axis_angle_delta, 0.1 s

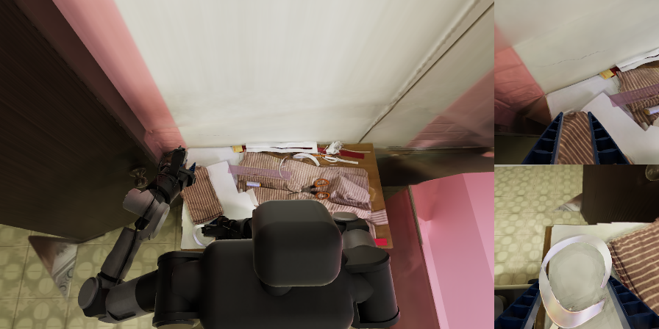R 162 209 37, 1 72 -70, 100 -1 0, 71. L 404 266 191, 73 -29 -62, -37 -93 0, 29. Camera 10 47 1307, 33 1 -94, -2 -100 -2

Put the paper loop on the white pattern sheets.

right position: 0.0 0.0 0.0; gripper: 8.6
left gripper: 3.0
